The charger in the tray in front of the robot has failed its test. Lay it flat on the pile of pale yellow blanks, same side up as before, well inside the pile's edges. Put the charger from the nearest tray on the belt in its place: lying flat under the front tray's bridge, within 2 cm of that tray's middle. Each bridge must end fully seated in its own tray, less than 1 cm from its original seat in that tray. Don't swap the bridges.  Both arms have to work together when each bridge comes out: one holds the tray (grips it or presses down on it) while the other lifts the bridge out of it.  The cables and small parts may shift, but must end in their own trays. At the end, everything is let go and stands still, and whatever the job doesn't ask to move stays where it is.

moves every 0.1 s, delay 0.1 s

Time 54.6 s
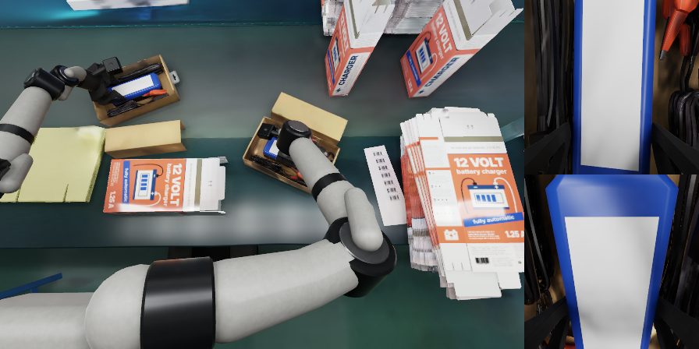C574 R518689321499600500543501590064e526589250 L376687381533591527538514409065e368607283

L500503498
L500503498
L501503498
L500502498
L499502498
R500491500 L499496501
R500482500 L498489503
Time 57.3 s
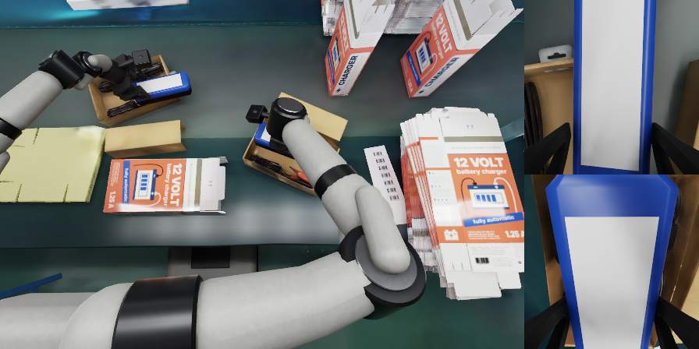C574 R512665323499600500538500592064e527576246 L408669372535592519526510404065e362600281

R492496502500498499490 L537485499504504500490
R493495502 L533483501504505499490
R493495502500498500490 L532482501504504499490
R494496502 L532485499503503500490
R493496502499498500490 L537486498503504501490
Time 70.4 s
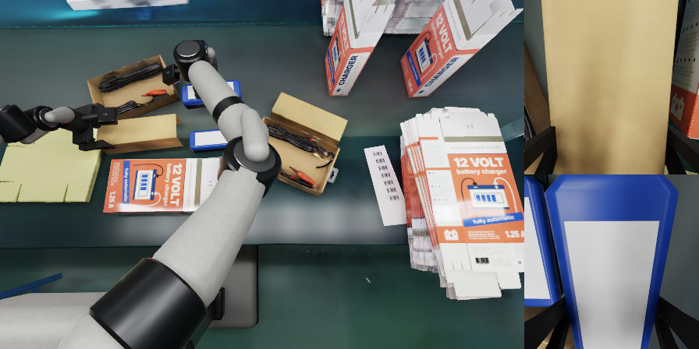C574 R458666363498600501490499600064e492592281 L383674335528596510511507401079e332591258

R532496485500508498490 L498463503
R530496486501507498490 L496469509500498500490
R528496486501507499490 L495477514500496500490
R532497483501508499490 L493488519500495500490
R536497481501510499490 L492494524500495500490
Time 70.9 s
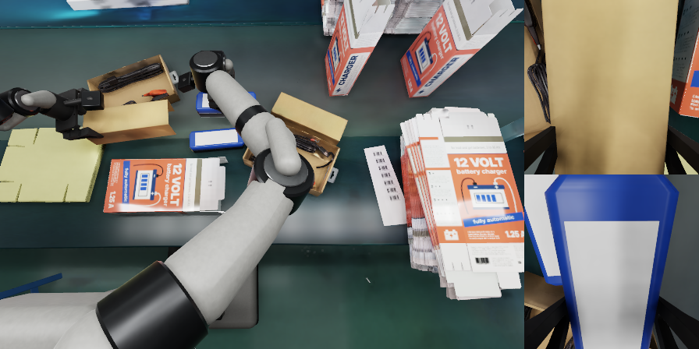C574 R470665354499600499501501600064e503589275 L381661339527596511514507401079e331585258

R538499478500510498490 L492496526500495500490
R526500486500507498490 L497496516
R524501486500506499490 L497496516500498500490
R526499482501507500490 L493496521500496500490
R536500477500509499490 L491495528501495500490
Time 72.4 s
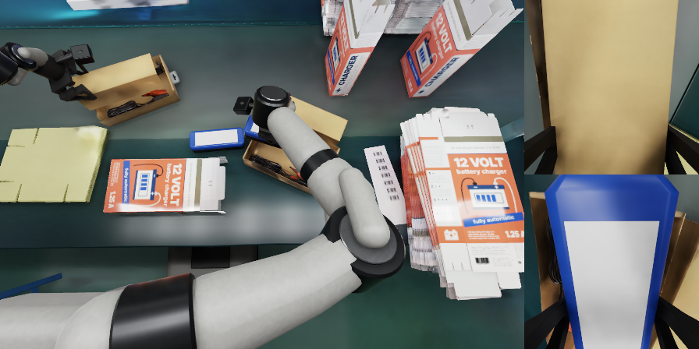C574 R507664329500600499534501594064e524578252 L369662369523596518535509407079e346593274

R517501486500505500490 L499500515500499500490
R517501487500505499490 L499500512
R519504489500505498490 L502501508501499500490
R514506491500504499490 L502502508
R513507490500504500490 L499504507
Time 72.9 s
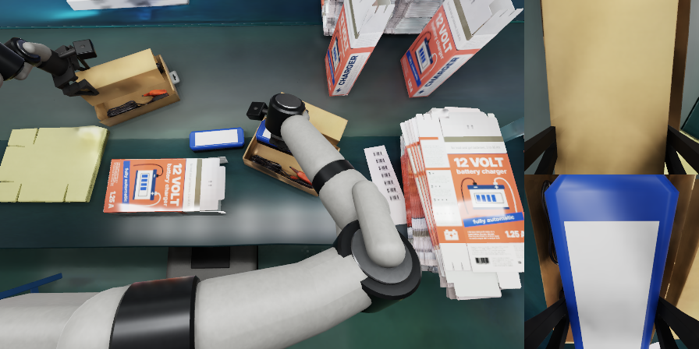C574 R514665325501600500540500591064e526576247 L369663374523596518537509408079e351594277

R513505491500503499490 L499503506500499499490
R509505494 L501503503
R506505497 L502504501
R504506497 L502504500
R505506497 L500503500
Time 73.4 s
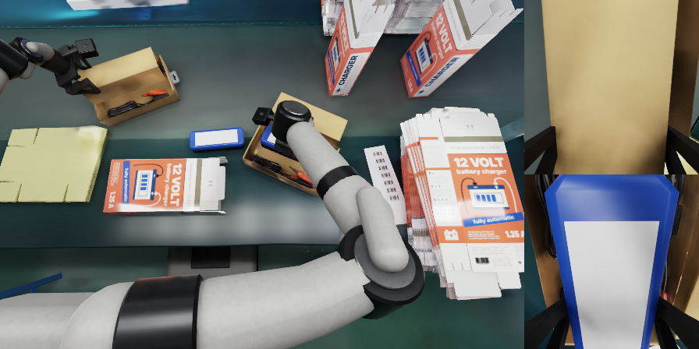C574 R516668322501600499543500590064e527576246 L368665376523595519538509408079e354595279

R504506498 L500502501
R504506498500502500490 L500502502
R505505498 L500502501
R504502499
R503500500
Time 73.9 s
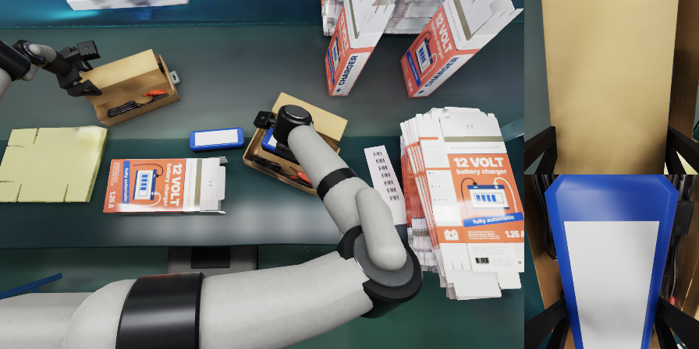C574 R517671321501600498543501590064e527577246 L368667376523596519538509408079e355596279

R503499501 L500498501
R502499501 L500498502
R502499500 L500498501
R503499500
R503499500
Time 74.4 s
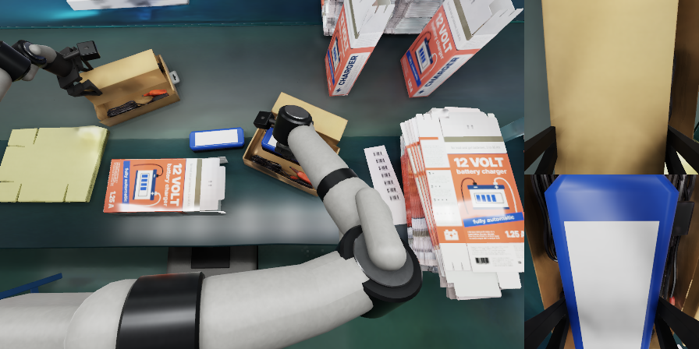C574 R517671321500600499543501590064e527578246 L368667376523595519538509408079e355596279

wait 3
R502501501 L500501500
R502504501
R501505501500500499490 L500502500501500501490
R499505500
R497505500 L500503500
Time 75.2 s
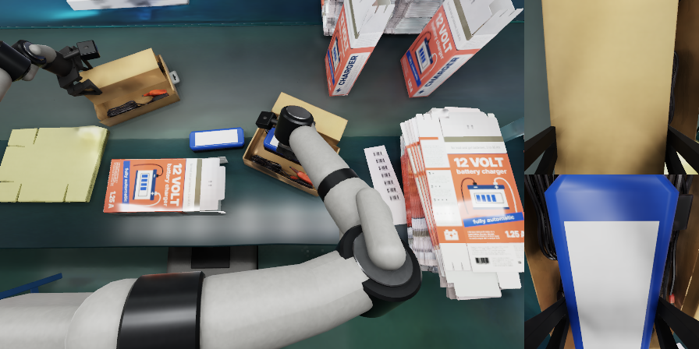C574 R518672321501600499544500590064e527578246 L368667377523595520538511408079e355596279

R499506500 L499507498
R500507500 L500508498
R500506500 L500507498
R499505500 L500507499
R499506501 L500508500
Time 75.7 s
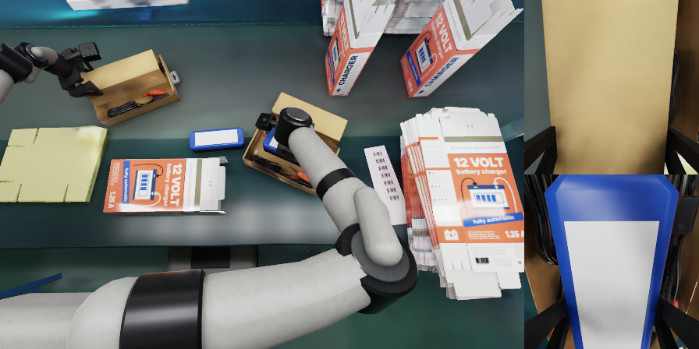C574 R518674321501600499545501589064e527579247 L368669376522595520538511408079e355597279

R499507501 L501509499
R499505501 L501507499
R498504501 L501506500
R498505502 L501506500
R498506501 L501508500
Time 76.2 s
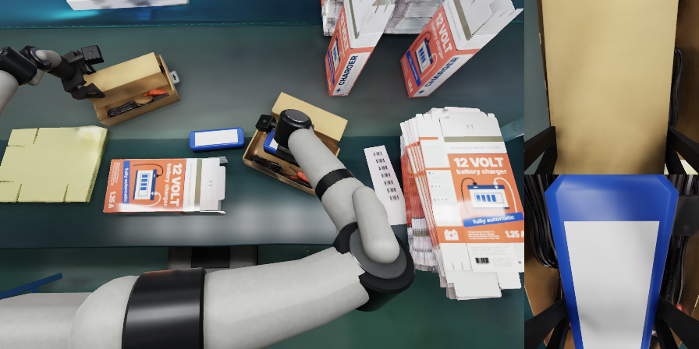C574 R518676321501600499545501589064e527580247 L368671376522595520538511408079e356598279

R499505501 L501507499
R499505501 L501507499
R499505502 L502507499
R498506501 L502508500
R498505502 L501507500
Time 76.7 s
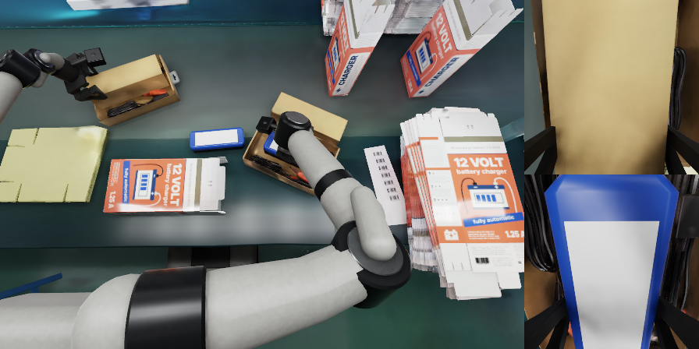C574 R518678321501600499545501589064e527582248 L368674376522595520538511408079e356599280

R498505501 L500507499
R498505502 L501507499
R498506501 L501508499
R498505502 L501507499
R498505501 L501506499
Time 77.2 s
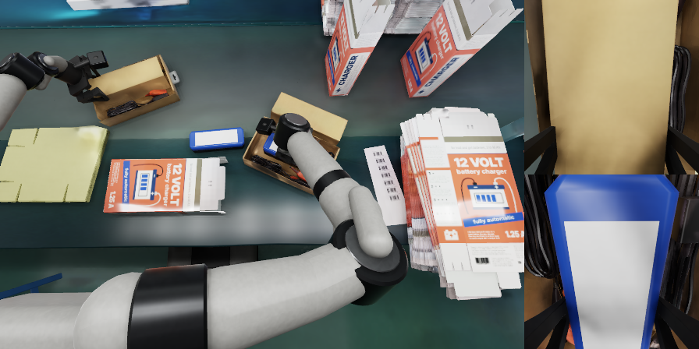C574 R518681321501600499545501589064e527583248 L368676376522595520538510408079e358600280

R499505502 L500506500
R499506501 L500508500
R498505501 L501507499
R498505501 L502507499
R498505502 L501507499
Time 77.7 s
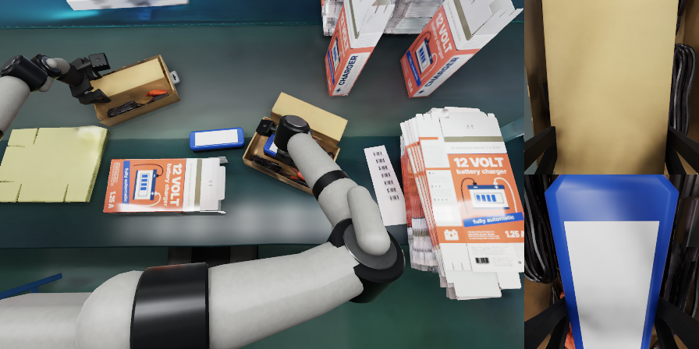C574 R518683321501600499545501589064e526584249 L368678376522595520538510408079e359601281

R498506502 L501508499
R498505501 L501507499
R498505501 L501507499
R499505501 L502507499
R498506501 L501508499
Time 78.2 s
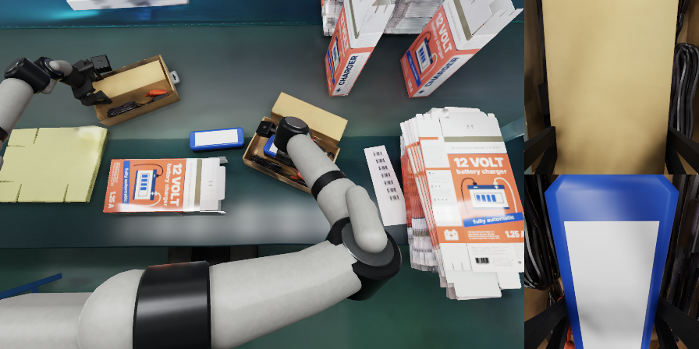C574 R518685321501600499545501589064e526586249 L368680376522595520538511408079e360602281

R498505501 L500507499
R498505502 L501507499
R499505502 L502507499
R498506502 L502508499
R497505501 L501507498
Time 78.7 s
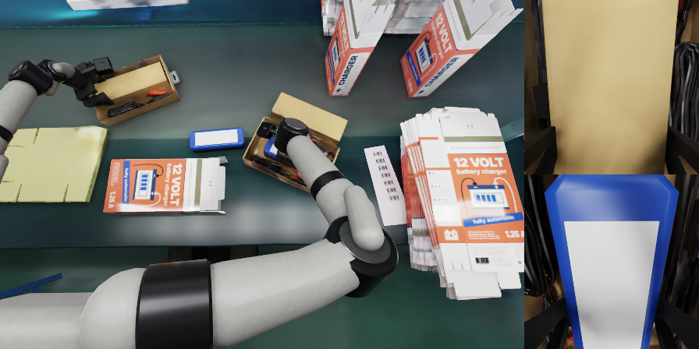C574 R518687321501600499545501589064e526587250 L368683377522595520538511408079e361603282

R497505501 L501506499
R498505501 L501506501
R499504501 L501505501
R498502501 L503505498
R498501502 L502504498
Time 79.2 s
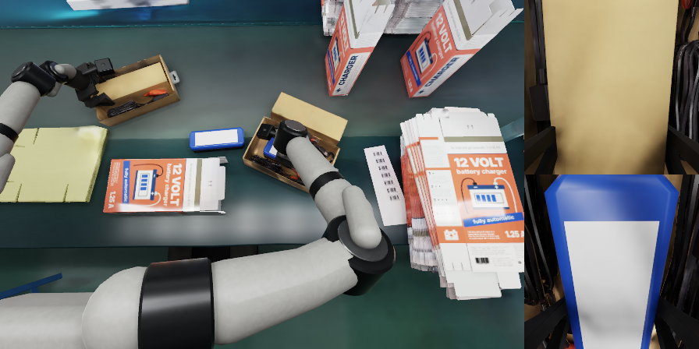C574 R518689321501600498545501589064e526588250 L368684377522595521538511408079e363604282

R498500502 L501503498
R498500502 L502503497
L501503497
L500503498
L500502499
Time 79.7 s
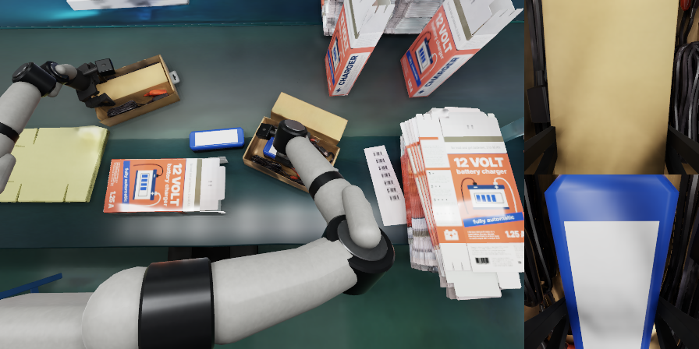C574 R518689321501600499544500590064e526588250 L368684377522595521538511408079e364604282

L501502499
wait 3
R500501499500500500514 L500501500500500500514
R500501499500500500511 L500500501500500500511
R500500499500500500508 L500500501500500499509
R500501498
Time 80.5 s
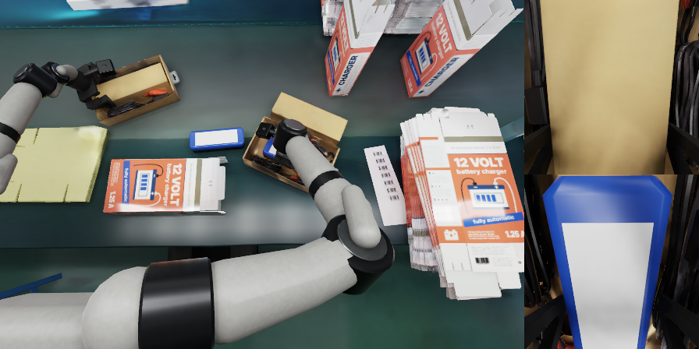C574 R518688322501600499544500590074e526588250 L368685377522595520538511408088e364604283

R500493498 L500496501
R500483498 L499492502
R504470501 L498486503
R508464503 L499483502
R509467503 L498481504
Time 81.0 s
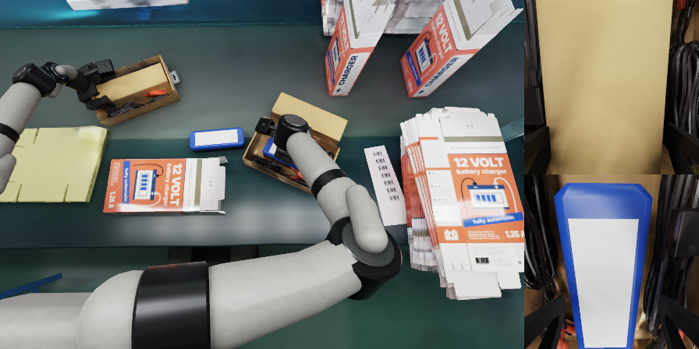C574 R518681323502600501543498590074e526584249 L369685376523595519538509408088e363604282

R516471510 L498472504
R523473517 L501465503
R525478520 L510463500
R517486515 L517466495
R507494510 L522470492
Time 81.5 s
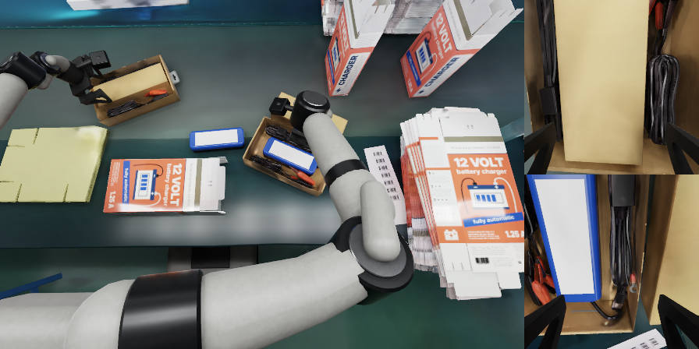C574 R528668330503600501544498590074e526579249 L372674375523595519538509408088e357599280

R512498513499500501516 L522471492
R518498518500500501516 L522470493
R511501510499500501509 L511478498
R509507507 L512483498
R513510512 L516486494
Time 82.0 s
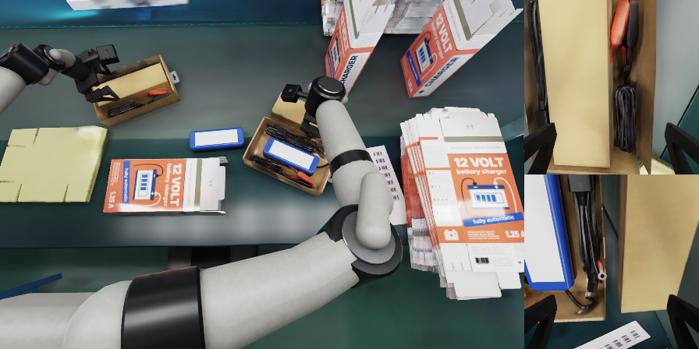C574 R535665337502600502544498590088e524582254 L384664370524595519537509408088e352595277

R518511516499501501500 L524489491500502500496
R517512515 L527490493501503499500
R513519513 L525494492501502499500
R510523512499501502500 L526497491501503499500
R502519506 L530499489500504499500
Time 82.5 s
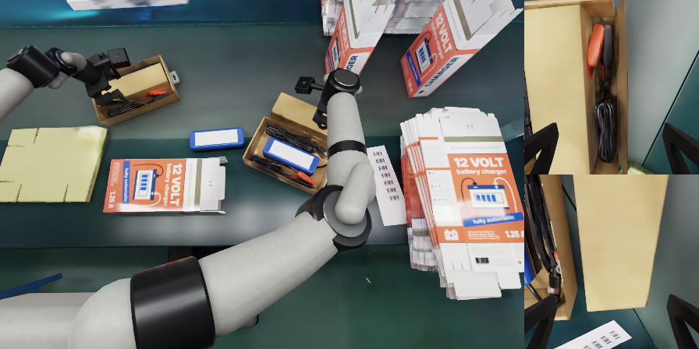C574 R546669346502600502545497589088e520589261 L394662365524595518535509407085e352595277

R495512500 L534501487500504499500
R496506498 L536502485500504498500
R497502499 L523500491
R498503499 L521500491500502499500
R499504499 L526501489500502500500
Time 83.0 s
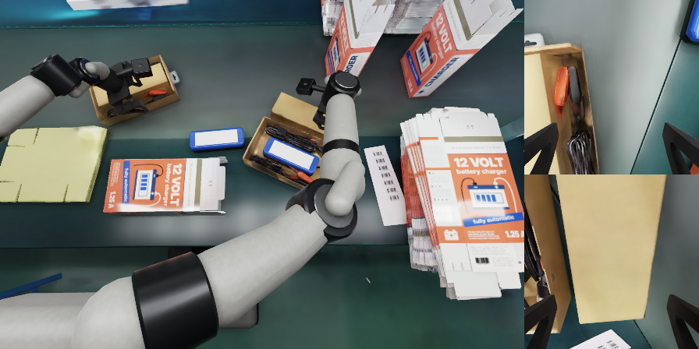C574 R546673347501600502545498589088e517592264 L409664359528595515529507405085e354597278

R498505499 L535503485499504499500
R499505497 L527500490500503498500
R499505498 L523499491500502498500
R500504498 L525501489500502499500
R499505498 L534503485499504499500
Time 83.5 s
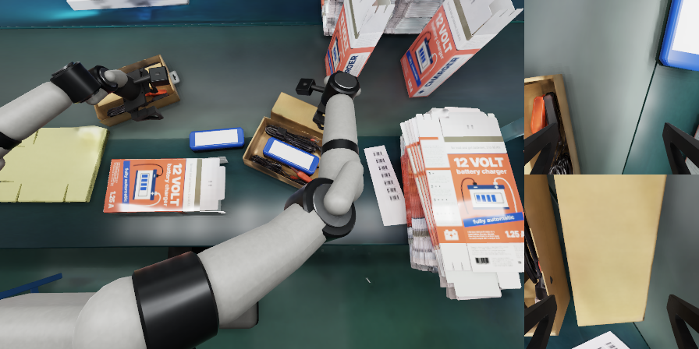C574 R546674347501600502545498589088e517593265 L421665353530595513525505403085e358599279

R498504498 L527500489500504499500
R499504499 L524499491500503499500
R499504499 L525501490500502499500
R499505498 L534503486500504498500
R499505498 L523502490
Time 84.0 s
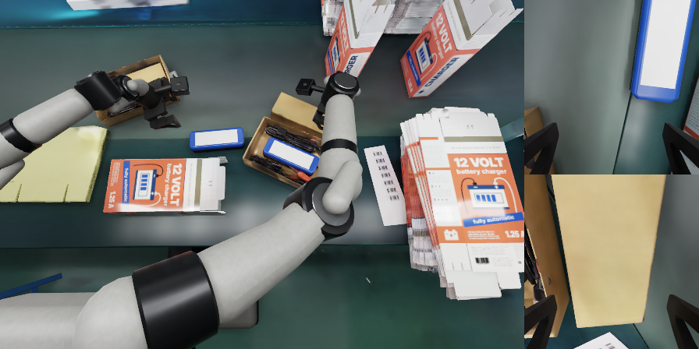C574 R546674348501600502545498589088e516593265 L435667347533594509519503402085e363602281

R499505498 L521502491500502499500
R499504499 L525503490500502500500
R499505499 L535505485500504499500
R499504499 L524503490
R499504498 L515506495500501500500
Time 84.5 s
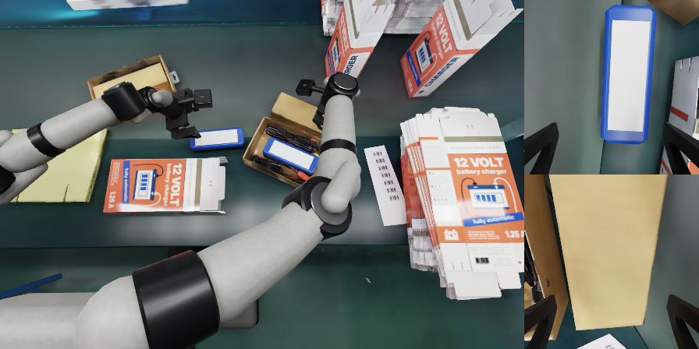C574 R546675348501600502545498589088e516594266 L450669339537593505511501401085e370606282

R499504498 L512510497500500500500
R500504498 L511508496
R500504498 L510509495500501500500
R499504498 L506510500
R499504499 L506512499501501500500
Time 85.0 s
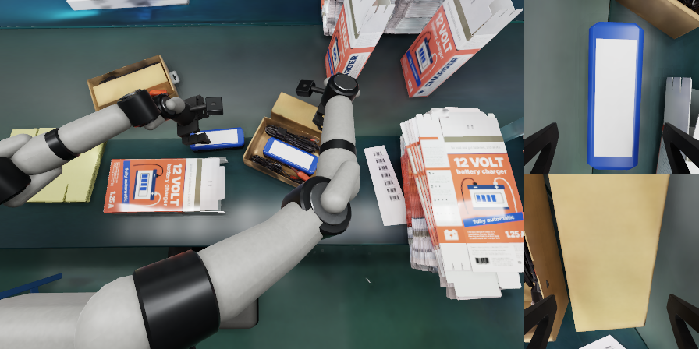C574 R546676348501600502545498589088e516594266 L455674337537593503510499401085e374609282

R499504499 L506509498
R499503499 L503506500
L501505502
L500505503
L500505502
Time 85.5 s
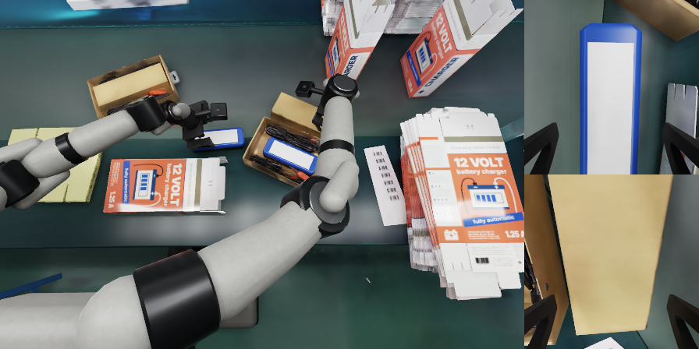C574 R546677347501600501545498589088e516595266 L457678336537593503509499400085e376611282

L500505502
R500501500 L501505502
L500504502
L500502502
L500500502
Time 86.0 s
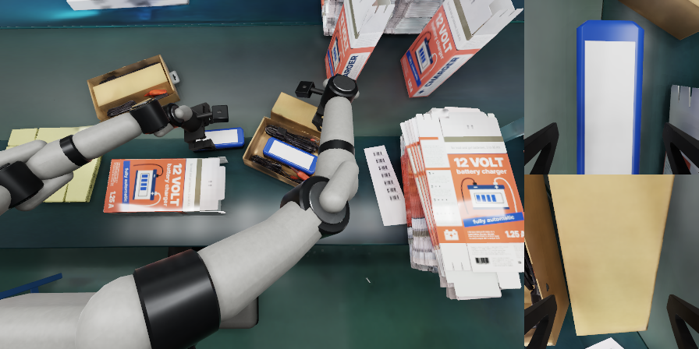C574 R546677347501600501545499589088e515595266 L458681336537593503509499400085e377612281

L499499503
L499499502
L499499502
L499499503
L500499502
L499499502
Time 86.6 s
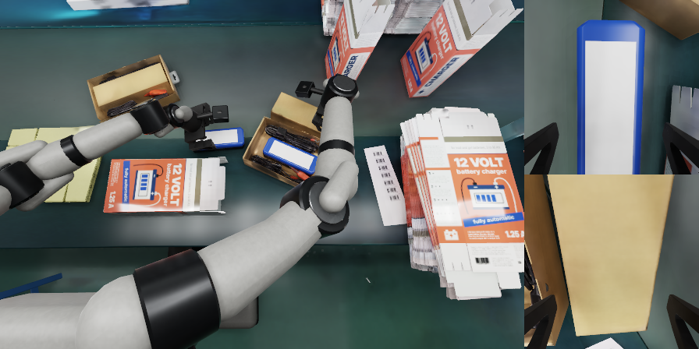C574 R546677347501600501545499589088e515595266 L458681336537593503509500400085e377613281

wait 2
R500506501 L500507501500501500500
R500511501 L500515500500503500500
R499510499 L500512499
R498509499 L501511497
R500508501 L502511498
R500507501 L501510498
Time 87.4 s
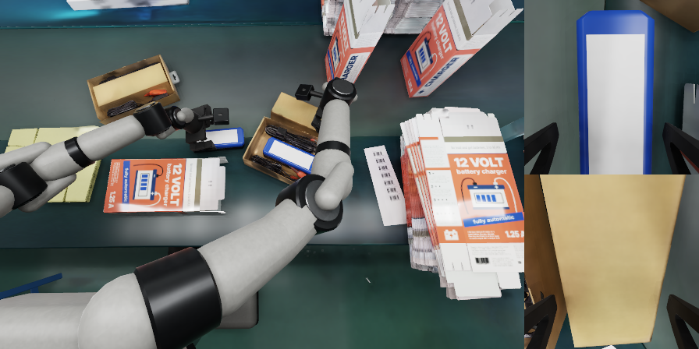C574 R546681347500600500545500589088e514597268 L457686337537593504507501400085e378614281

R498507501 L501509498
R499506502 L502507499
R500505501 L502507498
R499504500 L501506498
R499504501 L500503499499500500467
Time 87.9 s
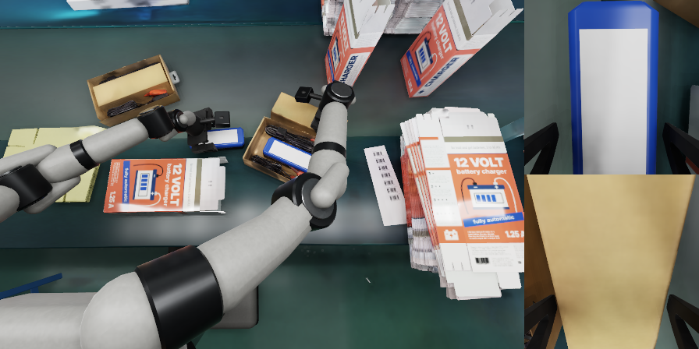C574 R546684347500600500545500589088e512599269 L458690337537593503507501400085e379615281

R500505501 L500501499499500500467
R500506501 L501500499500500500481
R500504500 L501500500500500500489
R499502501 L501500500500500500489
R499501501 L501500500500500500489
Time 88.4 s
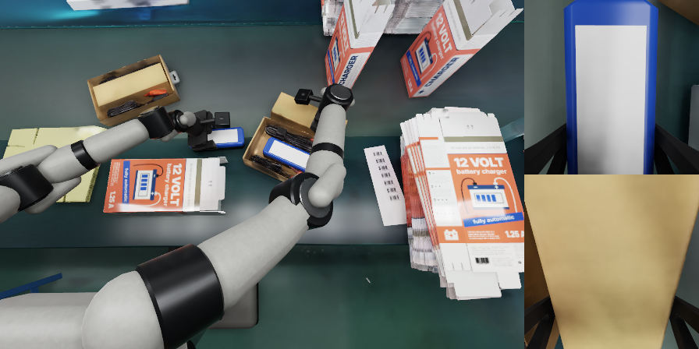C574 R546686347500600500545500589088e511601269 L457690337537593503507500400064e379615281

R499501501500499500481
R499500501500499500481
R499500500500500500490
R499500500500500500490
R500500500500500500490
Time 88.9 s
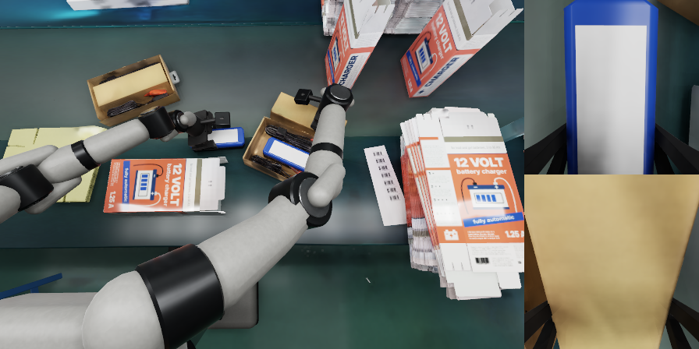C574 R546686347500600500544499590080e511600270 L458690337537593503507500400064e379615281

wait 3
R501494501 L500491500
R502489502 L500483501
R502483502 L500471502
R503478503 L502459504
R504477504 L503456507
R504477502 L500457507
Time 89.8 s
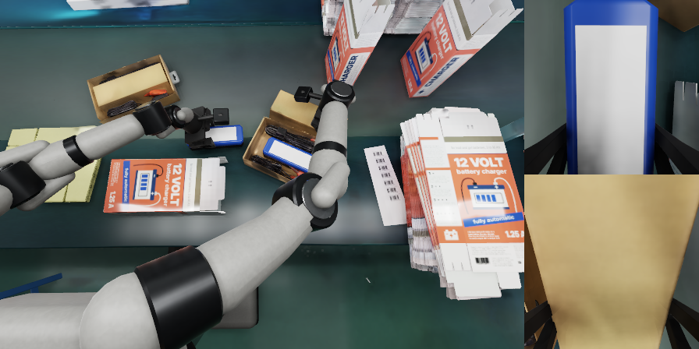C574 R546682347500600500544500590080e513598268 L458682336536593502507500400064e378612282

R502478501 L496459505
R503479502 L494463505
R504473501 L486472504
R502469500 L477481500
R501463498 L470489499
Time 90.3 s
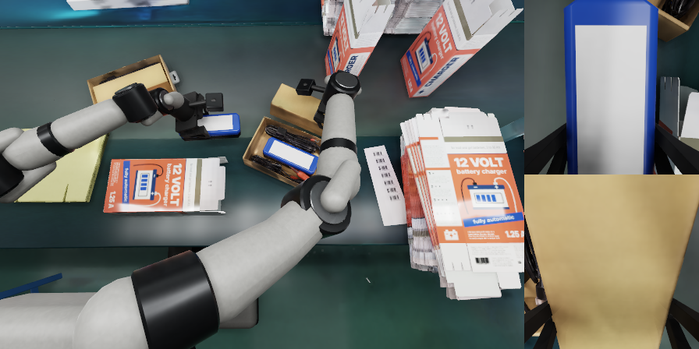C574 R546673347500600500544500590080e516593265 L455667337537593502506500400064e373605283

R500460496 L467493501
R498469489 L469493500
R497479485 L471493499
R496489481 L473493498
R496493482 L472493498
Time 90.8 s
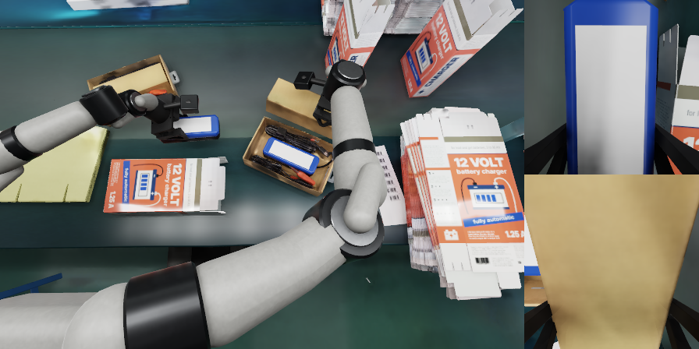C574 R542661342499600499544501590080e522583258 L440666335535593503507500400064e360602279

R494493481502500498490 L468494498
R493493478503500498490 L464495497
R492494476 L461496496500499500490
R499493486 L475496498
R498493487 L476495498
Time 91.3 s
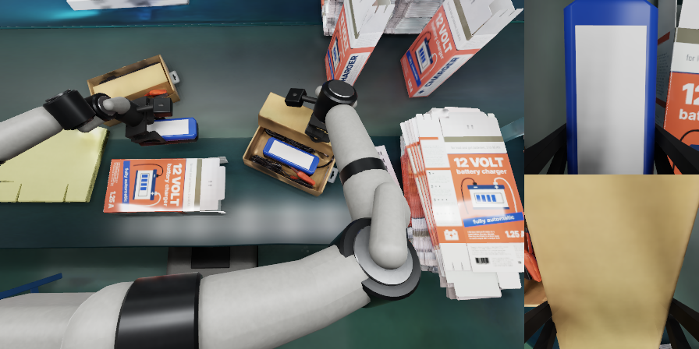C574 R536661330500600500543500590080e527576247 L423666333535594503508500400064e347598273

R492494482 L473493496
R488496476502500499490 L463495495
R496495486 L471497500
R499496490 L478496498
R495499489 L481493497
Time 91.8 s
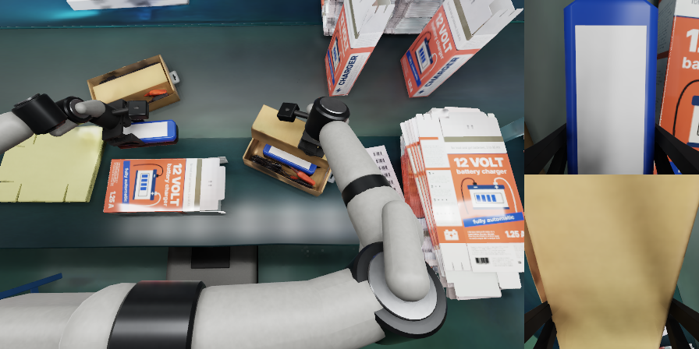C574 R532661321501600501543499590080e528571241 L409666332535594503509500400064e339594266

R496501490 L470494496
R500500497 L461496497
R503498501 L461496495500499500490
R502498501 L476495497
R501499501 L477494497
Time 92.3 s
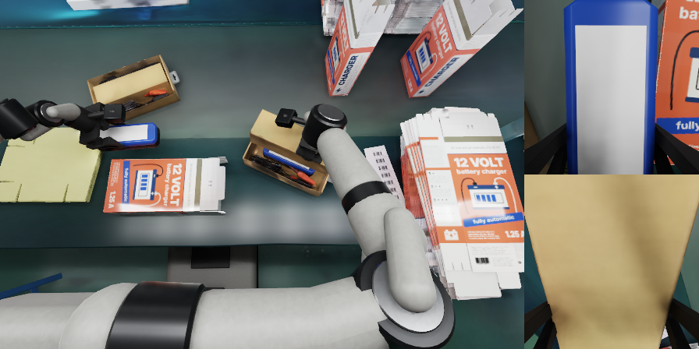C574 R531662318501600501543499590080e528570239 L394666329535594503509500400064e332590258

L473494496
R501500501 L463495496
L472496498
R500501500 L475495498
R500501500 L470495497
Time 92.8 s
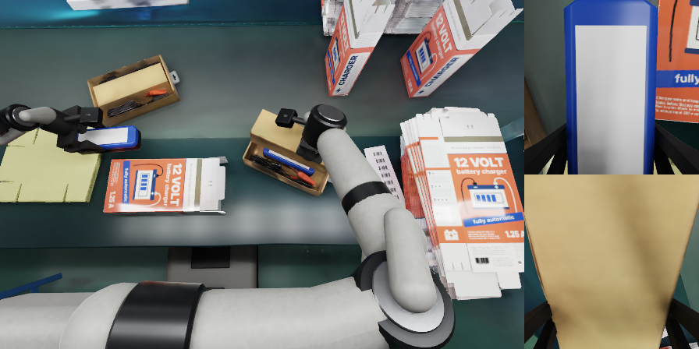C574 R531662318501600502543498590080e528570239 L382666327535593503508500400064e327585252

R500502499 L461495496
L470496499
R500502499 L473496498501499501490
R500502500 L471495497
R499502499 L463495496
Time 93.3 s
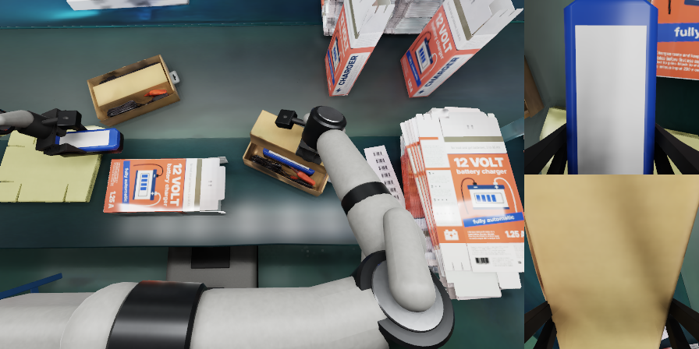C574 R531663318501600502543498590080e528570239 L368666325536593503508500400064e325581246

L470495499
R499501500 L473495498
R500502500 L472494498
R500502499 L464494497500499500490
L469496498
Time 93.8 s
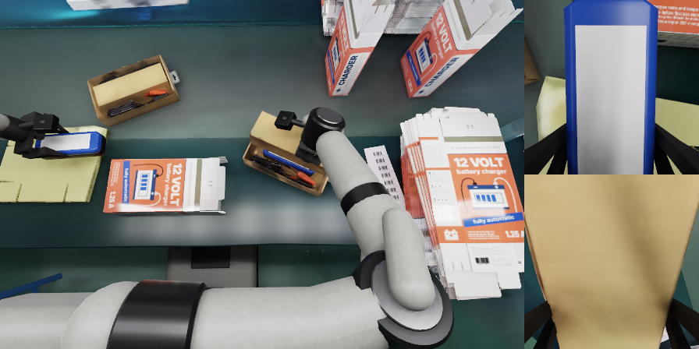C574 R530664318501600502543498590080e528571239 L354666323536593503507500400064e323578242

R500502500 L473495497
R500502500 L472494497
R500502500 L463494497
L469495498
R500502500 L477496498
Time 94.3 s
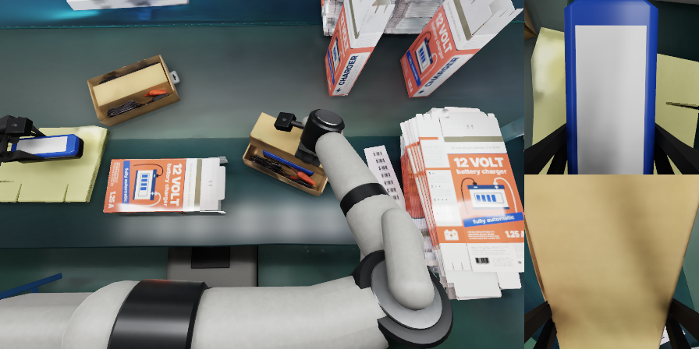C574 R530665317501600502543498590080e529571239 L338666321535594503509500400064e322577240

R500502499 L479496499
R500502499 L473500499
R499502500 L470503498
L484502498
R499501500 L490504499
